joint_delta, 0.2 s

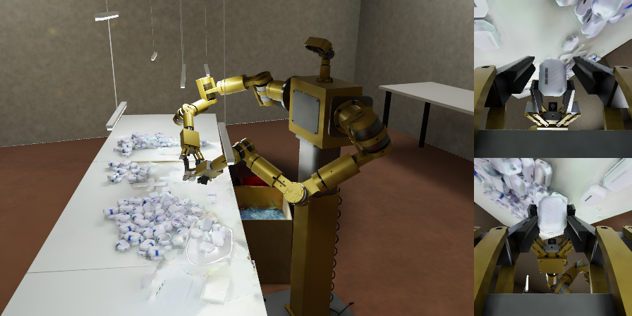R joints -27 36 20 -82 121 46 97, 510 -136 136, 16 83 -54, -94 -4 -34, 42. L joints 35 96 -48 -67 -47 57 -140, 521 -112 105, 23 -81 -54, 94 4 33, 56. Camera 939 1613 851, -32 -88 -34, -94 34 0

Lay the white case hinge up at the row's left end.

R500500500500500500500458 L496495517502490488493501
